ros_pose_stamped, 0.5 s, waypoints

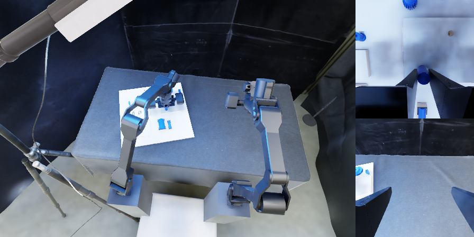R 357 -246 286, 77 2 -64, 1 -100 -2, 86. L 443 111 49, 16 5 -99, 26 -96 0, 13. Camera -168 7 952, 51 3 -86, 8 -100 2
right_pose: {position: {x: 0.3573, y: -0.2461, z: 0.2855}, orientation: {x: -0.906, y: 0.001, z: -0.423, w: 0.010}}
right_gripper: {position: 0.0860}
left_pose: {position: {x: 0.4428, y: 0.1108, z: 0.0491}, orientation: {x: -0.988, y: -0.132, z: -0.085, w: 0.013}}
left_gripper: {position: 0.0134}

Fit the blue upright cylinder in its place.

right_pose: {position: {x: 0.3574, y: -0.2461, z: 0.2858}, orientation: {x: -0.906, y: 0.001, z: -0.423, w: 0.010}}
left_pose: {position: {x: 0.4328, y: 0.1182, z: 0.0944}, orientation: {x: -0.988, y: -0.131, z: -0.084, w: 0.012}}
left_gripper: {position: 0.0000}
